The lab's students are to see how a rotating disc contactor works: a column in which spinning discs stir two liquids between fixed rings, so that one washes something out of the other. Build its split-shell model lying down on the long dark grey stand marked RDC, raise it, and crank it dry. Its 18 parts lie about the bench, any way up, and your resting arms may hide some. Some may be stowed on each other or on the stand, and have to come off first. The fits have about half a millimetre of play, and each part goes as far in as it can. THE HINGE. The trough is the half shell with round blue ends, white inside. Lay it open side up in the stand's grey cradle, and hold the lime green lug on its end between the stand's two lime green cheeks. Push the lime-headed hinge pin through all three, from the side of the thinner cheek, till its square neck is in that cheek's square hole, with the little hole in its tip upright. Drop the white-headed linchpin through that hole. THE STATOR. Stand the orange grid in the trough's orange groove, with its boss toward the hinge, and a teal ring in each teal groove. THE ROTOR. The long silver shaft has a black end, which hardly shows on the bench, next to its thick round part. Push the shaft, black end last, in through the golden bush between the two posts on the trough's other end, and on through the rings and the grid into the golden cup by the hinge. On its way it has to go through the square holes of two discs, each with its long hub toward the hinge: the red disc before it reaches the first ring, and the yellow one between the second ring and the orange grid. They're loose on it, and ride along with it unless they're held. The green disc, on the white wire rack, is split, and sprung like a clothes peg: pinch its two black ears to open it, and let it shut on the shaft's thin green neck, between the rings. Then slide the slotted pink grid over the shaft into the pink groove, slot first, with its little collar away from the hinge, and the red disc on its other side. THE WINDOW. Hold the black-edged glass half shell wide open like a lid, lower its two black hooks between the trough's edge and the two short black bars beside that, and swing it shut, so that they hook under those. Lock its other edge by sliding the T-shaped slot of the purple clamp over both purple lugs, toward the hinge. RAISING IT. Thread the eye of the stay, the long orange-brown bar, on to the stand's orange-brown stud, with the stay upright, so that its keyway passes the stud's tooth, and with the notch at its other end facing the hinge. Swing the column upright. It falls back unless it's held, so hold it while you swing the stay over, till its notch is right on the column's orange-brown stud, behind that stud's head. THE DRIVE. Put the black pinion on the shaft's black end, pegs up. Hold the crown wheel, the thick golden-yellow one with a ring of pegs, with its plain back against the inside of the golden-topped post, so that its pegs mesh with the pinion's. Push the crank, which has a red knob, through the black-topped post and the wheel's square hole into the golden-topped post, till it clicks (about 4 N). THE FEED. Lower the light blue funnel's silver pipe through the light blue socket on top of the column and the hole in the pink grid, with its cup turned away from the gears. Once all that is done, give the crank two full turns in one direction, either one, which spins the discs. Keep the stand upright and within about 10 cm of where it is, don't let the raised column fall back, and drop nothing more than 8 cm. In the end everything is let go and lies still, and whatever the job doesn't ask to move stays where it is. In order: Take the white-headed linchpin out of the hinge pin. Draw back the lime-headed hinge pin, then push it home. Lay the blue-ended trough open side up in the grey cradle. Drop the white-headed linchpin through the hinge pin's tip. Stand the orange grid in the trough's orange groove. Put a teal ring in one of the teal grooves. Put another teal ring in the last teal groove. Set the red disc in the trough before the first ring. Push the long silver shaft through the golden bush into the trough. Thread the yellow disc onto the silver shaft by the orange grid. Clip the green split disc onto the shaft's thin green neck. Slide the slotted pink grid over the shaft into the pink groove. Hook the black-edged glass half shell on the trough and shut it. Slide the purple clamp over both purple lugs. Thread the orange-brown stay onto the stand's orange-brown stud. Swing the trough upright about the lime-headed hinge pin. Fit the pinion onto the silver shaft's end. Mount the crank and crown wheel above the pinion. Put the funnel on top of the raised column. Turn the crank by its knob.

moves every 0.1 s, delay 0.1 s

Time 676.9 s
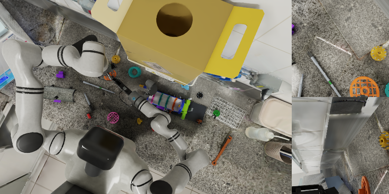C583 R456702298428526564515596478004e549681203 L456690301489598514584502554027e415620296

R501482494511496483497
R501486491510496483497
R502489489510495483497
R503490489509494483497
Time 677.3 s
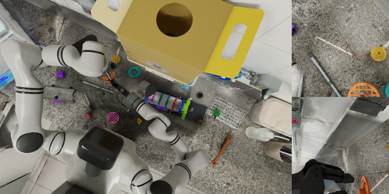C583 R456696295431534564538592493004e549681204 L456689301489598514584502554027e415620296

R504491489509494483497
R505492489509493483497e507490510
R506493488508492483497
R506493488508492484497
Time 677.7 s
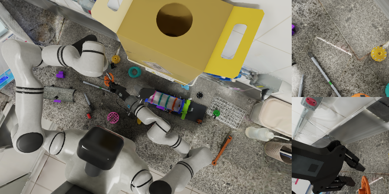C583 R457693290434542562559580509004e551677208 L456689301489598514584502554027e415620296

R506494488508491484497
R508495489507490484497
R508495488506489484497
R509495488506489485497
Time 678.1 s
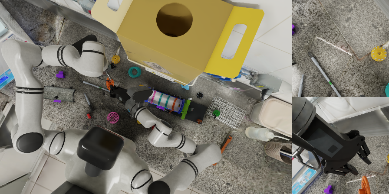C583 R459691284436551557573563526004e557667214 L456689301489598514584502554027e415620296

R510496489506488485497
R511496489505488485497
R511496490505488485497
R512497490505488485497
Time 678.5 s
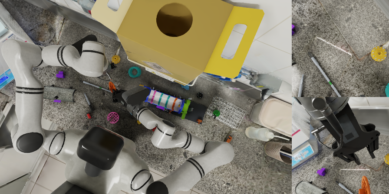C583 R463690279438560551578544544004e562654218 L456689301489598514584502554027e415620296

R513497490505488485497
R514497491506488485497
R515498491506489485497e502478503
R515498491505489485497e501480503
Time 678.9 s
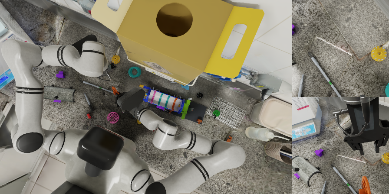C583 R468689275443569545576523560004e564641221 L456689301489598514584502554027e415620296

R514499490505488486497
R516499492506488486497
R518499492506488486497
R517499492506487487497
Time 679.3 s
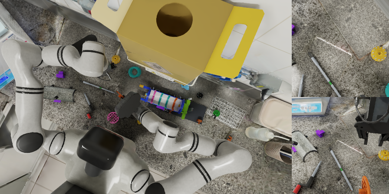C583 R474689271451577541566502575004e565633221 L456689301489598514584502554027e415620296

R518500493505487487497
R519500493505487486497
R519500495505487487497
R520501494505487488497
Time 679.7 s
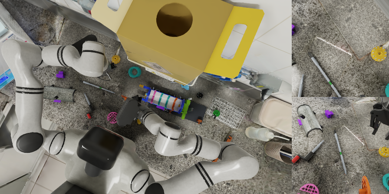C583 R481690268458583538548484586004e566627220 L456689301489598514584502554027e415620296

R521501495505487488497
R522502495505487487497
R522502495505487488497
R522502495505486488497
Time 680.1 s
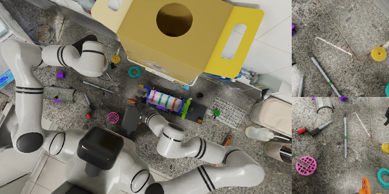C583 R489690266466586537525471592004e567624217 L456689301489598514584502554027e415620296

R523503496504487488497e504500492
R523503496504486488497e504502493
R523505496503486488497
R524505497503487488497
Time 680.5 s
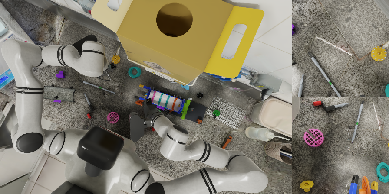C583 R498692264474589536498462593004e568623213 L456689301489598514584502554027e415620296

R525505499503486488497
R526505499503486488497
R526506499503487488497
R526506499502486488497
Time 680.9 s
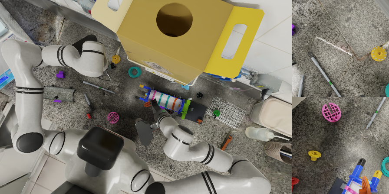C583 R508694264481592536471460587004e570623210 L456689301489598514584502554027e415620296

R526507499501486488497
R526507500501487489497
R526508500500486489497
R527508501500486488497
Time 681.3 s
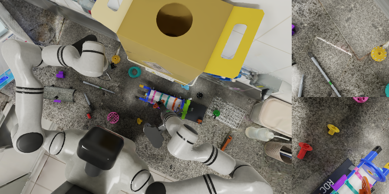C583 R518697264489593534446465577004e571623206 L456689301489598514584502554027e415620296

R526508502499485489497
R525509502498485489497e501508499
R524510502498486489497e501509501
R520511501497486490497
